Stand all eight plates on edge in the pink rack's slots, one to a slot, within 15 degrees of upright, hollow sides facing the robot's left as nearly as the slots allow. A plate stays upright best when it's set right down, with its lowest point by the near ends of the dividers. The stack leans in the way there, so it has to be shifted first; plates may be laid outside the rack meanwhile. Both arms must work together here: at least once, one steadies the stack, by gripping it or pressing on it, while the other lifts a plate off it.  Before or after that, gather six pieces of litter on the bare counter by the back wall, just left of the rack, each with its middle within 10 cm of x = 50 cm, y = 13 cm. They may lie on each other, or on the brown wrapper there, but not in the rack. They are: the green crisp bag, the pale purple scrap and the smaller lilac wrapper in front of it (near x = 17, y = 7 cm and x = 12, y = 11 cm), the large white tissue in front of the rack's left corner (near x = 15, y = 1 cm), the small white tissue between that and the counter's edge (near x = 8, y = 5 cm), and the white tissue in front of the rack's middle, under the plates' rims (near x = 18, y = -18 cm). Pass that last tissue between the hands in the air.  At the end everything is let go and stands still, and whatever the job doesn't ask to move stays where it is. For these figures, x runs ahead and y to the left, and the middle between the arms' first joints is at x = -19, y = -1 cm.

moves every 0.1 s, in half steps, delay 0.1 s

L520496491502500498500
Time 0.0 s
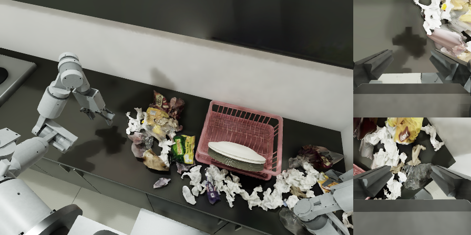C555 R646708303502600499544498410076e601676283 L416706382501600499595499468075e377674354

L539490483506500499500
L567482471510500499500e534492515
L588478462512502498500e545486521
L599474456513504496500
L608472453515502496500
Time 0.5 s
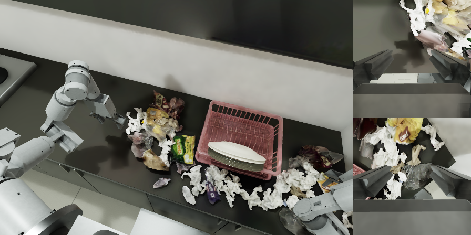C555 R646708303502600499544498410076e601676283 L432702375503600506595499470075e387674356

L612472452517502496500e621496500
L612472452515502496500e645504473
L612470452515502496500e627490478
L614470450517502494500
L614470450517502494500
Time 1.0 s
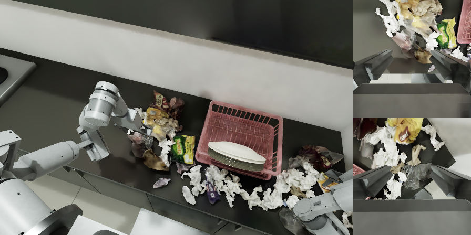C555 R646708303502600499544498410076e601676283 L462696361507598519595500470075e420673352

L612470452515500496500e592456493
L612470452517502496500e585446496
L612468454517502496500
L599472458515500496500
L586476462513502496500e564446491
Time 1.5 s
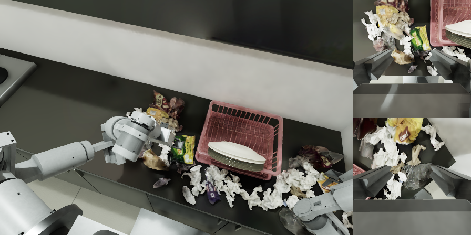C555 R646708303502600499544498410076e601676283 L492689347510594532595500470075e444663348

L562482475510502497500e541446508
L540484486508502499500
L519490495
L506494503e503488507
L499498504e499490508
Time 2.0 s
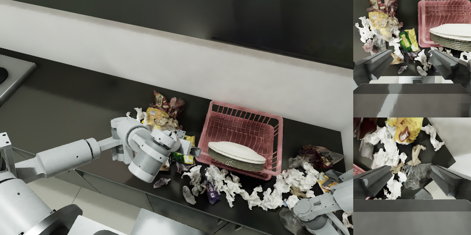C555 R646708303502600499544498410076e601676283 L504686341512592537595499470075e454655346

L499498504
L499496504
L499496504
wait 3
L489518490497510504496
L477538480493522509500
L460562470488536514490e446514537
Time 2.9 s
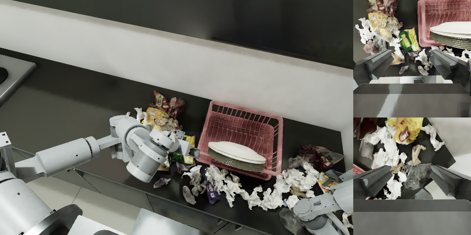C555 R646708303502600499544498410076e601676283 L503687340513592536593501464073e451655348

L449580460485544518493e431518542
L445586460483548520489
L444588457481548519494
L443584459483544518490
L447580460485542518495
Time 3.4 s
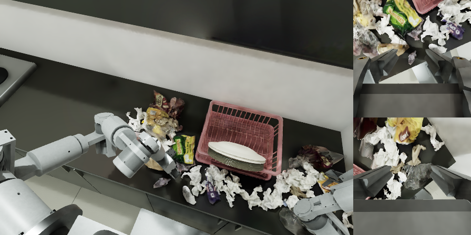C555 R646708303502600499544498410076e601676283 L490709329508598517568507427057e435662354

L462560470490532513494e461536490
L475540480493520507500e472532486
L485520490495510505500
L496504497
hold
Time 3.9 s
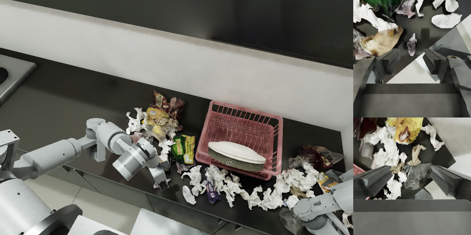C555 R646708303502600499544498410076e601676283 L482721323502600508550506413050e426669353

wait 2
L500520502
L501540504
L499558504
L499568504498500498500e458536480
L499560504e465534479
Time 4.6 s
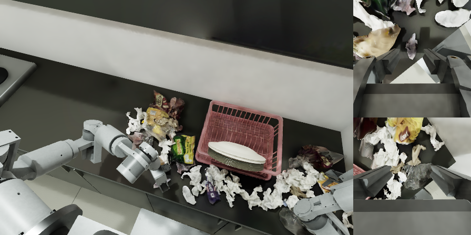C555 R646708303502600499544498410076e601676283 L483732324503600508549505413050e422672352

L499550504
L499540504
L500534502
L500524500
L500514500e494516483
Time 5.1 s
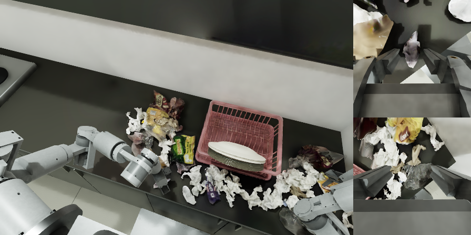C555 R646708303502600499544498410076e601676283 L483742325504600507550505413050e416677349

L500506500e498514486
hold
L500500500500500500495
L500500500500500500495
L500500500500498500494
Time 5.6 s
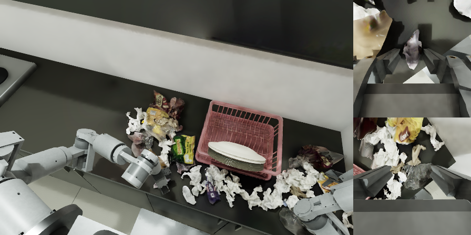C555 R646708303502600499544498410076e601676283 L483743325503600508549505413047e415678348

L500500500500500500494
L500500500500500500495
L500500502500500500494
L500500500500500500494
L500500500500500500495
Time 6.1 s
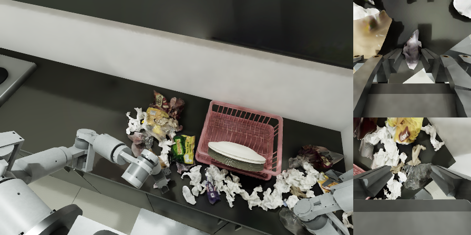C555 R646708303502600499544498410076e601676283 L483743325503600508549505413037e415678348

L500500500500500500494
L500500500500500500494
L500500500500500500494
L500500500500500500494
L500500500500500500494
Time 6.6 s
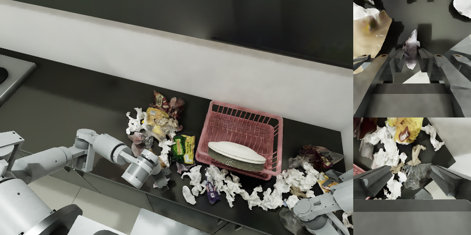C555 R646708303502600499544498410076e601676283 L483743325503600508549505413027e415678348

L500500500500500500495
L500500500500500500495
L500500500500500500507
hold
hold
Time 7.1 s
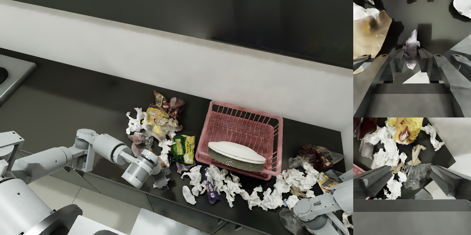C555 R646708303502600499544498410076e601676283 L483743325503600508549505413026e415678348

hold
L503476494
L506450489
L513432496500498498500
L518424503501494496500
L534428541502482486500e518490503
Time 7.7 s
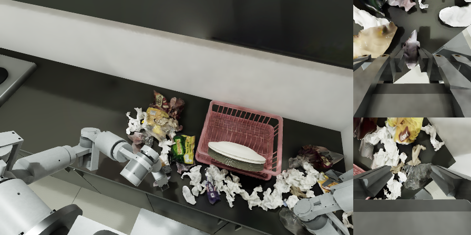C555 R646708303502600499544498410076e601676283 L484732324504600508551505414026e420676349

L549432580501472478500e496492512
L554444603501468476500
L557452620502466474500
L552470629501468476500
L547486634501470478500
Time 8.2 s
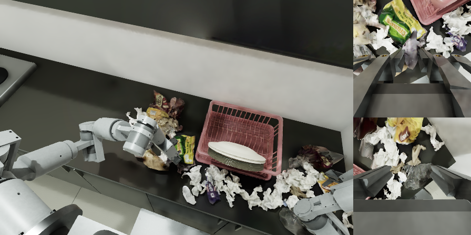C555 R646708303502600499544498410076e601676283 L498717348522597512572493431026e419672353

L546496640501472478500e474496512
L544502642501474480500e483498508
L544504640501472482500
L544502640501474480500
L544500640503474480500
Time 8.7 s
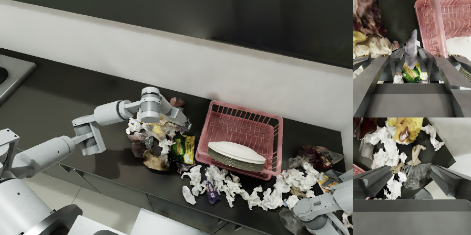C555 R646708303502600499544498410076e601676283 L511717386536591520585477452026e414670358

L544502640503474482500
L543508632501478482500
L545514622501478482500
L541540593501486490500
L541560565501494494500
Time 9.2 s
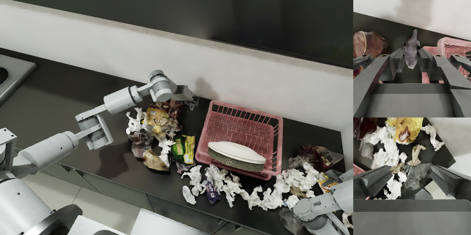C555 R646708303502600499544498410076e601676283 L522720422544584531589464471026e419665360

L534568545
L530568531
L520554517
L513540508
L508520503
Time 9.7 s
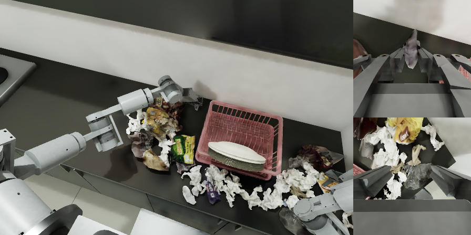C555 R646708303502600499544498410076e601676283 L529737432545583532589462473026e429663358

L502504500
hold
hold
L500500500500500500524
L500500500500500500524
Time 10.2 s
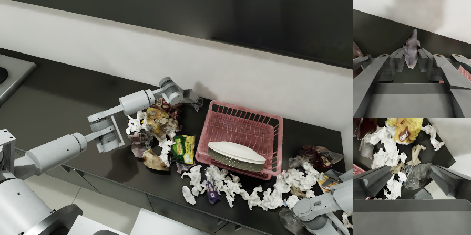C555 R646708303502600499544498410076e601676283 L529739432545583532589462473029e430663357

L500500500500500500518
hold
hold
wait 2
L489480492
L478458485
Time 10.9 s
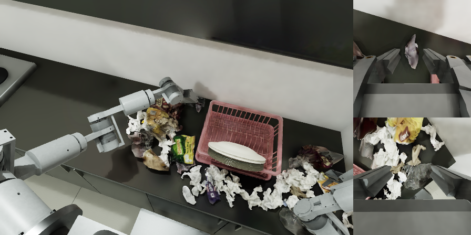C555 R646708303502600499544498410076e601676283 L529738431545583531588462473049e429663357

L466448467500498502500
L458446453498494502500
L455460419495488505500
L456472388491480507500
L456478372491478507500
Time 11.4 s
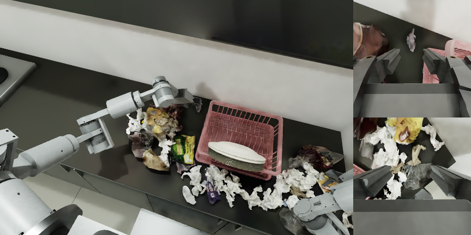C555 R646708303502600499544498410076e601676283 L520724417541585532591463481049e419669357

L456480370491478509500
L457480368491478509500
L457478368491478509500
L457478366489478508500
L459476367489478506500
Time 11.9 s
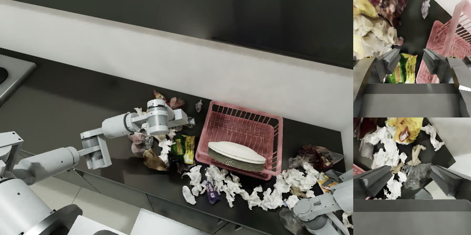C555 R646708303502600499544498410076e601676283 L508718381527591531595469506049e422678346

L477482369491478507500
L493490372491478509500
L524502376489478506513
L550512380489478506513
L558516393491480507517e575474458
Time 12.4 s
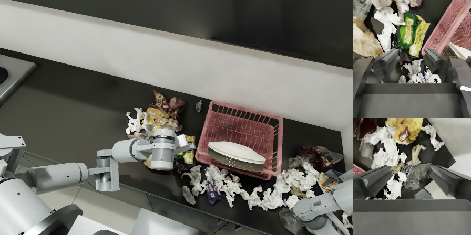C555 R646708303502600499544498410076e601676283 L507716346514595526593478530056e438681329

L560516410493484505511e562466479
L543510440495490503510
L530504458496494501506
L513504480e514478518
L503500496e504488515
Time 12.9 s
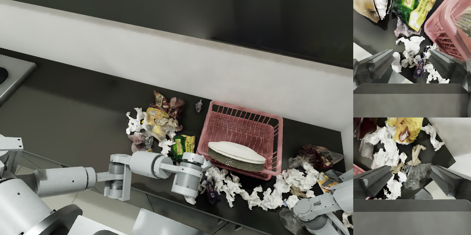C555 R646708303502600499544498410076e601676283 L519719328508597522589483542072e451676322

hold
hold
hold
L501520504
L504540511500498502500
L504556515e482498530
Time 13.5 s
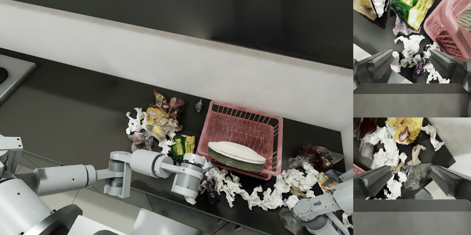C555 R646708303502600499544498410076e601676283 L519722328508597522589483543072e451675325

L504566515e476498537
L502558516
L502546512
L503538510
L501534508e492490525
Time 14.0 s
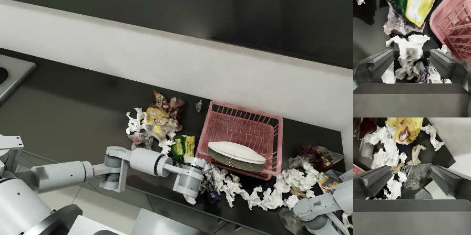C555 R646708303502600499544498410076e601676283 L521736332507597522589484543072e446676329

L499524504e495484532
L499514506
L501506504
hold
L500500500500498500495
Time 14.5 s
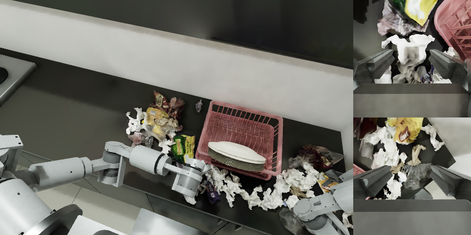C555 R646708303502600499544498410076e601676283 L521741333507597522589484543072e445675333

L500500500500498500495
L500500500500500500495
L500500500500500500489
L500500500500500500489
L500500500500500500489
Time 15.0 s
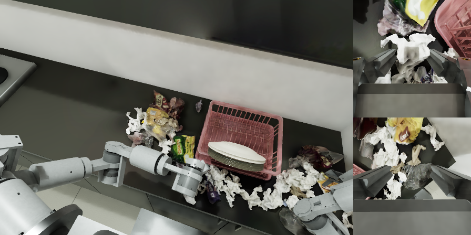C555 R646708303502600499544498410076e601676283 L520741333507597522589484544060e445675333

L500500500500500500489
L500498500500500500489
L500500500500500500489
L500500500500500500489
L500500500500500500489
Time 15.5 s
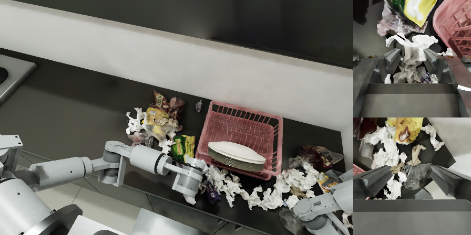C555 R646708303502600499544498410076e601676283 L521741333507597522589484543046e445674333

L500500500500500500495
L500500500500500500495
L500500500500500500495
L500500500500500500505
hold
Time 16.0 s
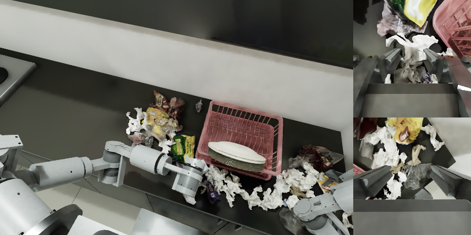C555 R646708303502600499544498410076e601676283 L521741333507597522589484543046e445674333

hold
hold
hold
L492478497
L487454494
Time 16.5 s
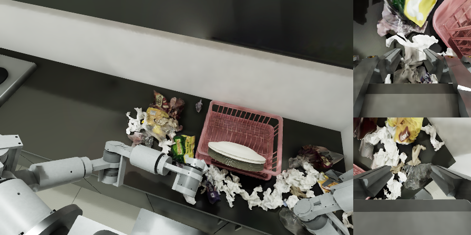C555 R646708303502600499544498410076e601676283 L520740333507597522589484543046e445674334

L483436493
L479424495e510470532
L465434517501500496500e485474550
L453444544501502494500
L439456574497502492500
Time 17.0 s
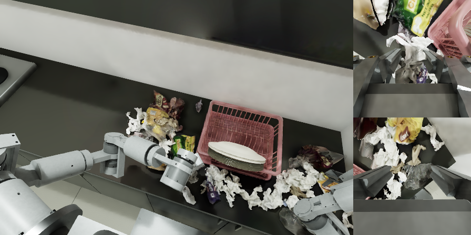C555 R646708303502600499544498410076e601676283 L513724334509597522589482543045e443670341

L431464597498504488500
L453478614498502488500
L482488621497502490500
L514496627498502488505
L533502632496502487500
